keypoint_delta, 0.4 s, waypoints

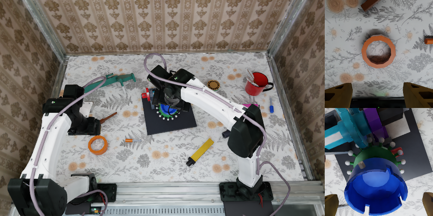R 16 795 478, -3 95 31, 98 9 -18, 88. L -304 800 361, -1 99 14, 100 1 0, 51. Camera 965, -2 87 50, 100 2 0

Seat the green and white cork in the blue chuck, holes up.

R550455534507511478501500495 L500500500496500500505500500
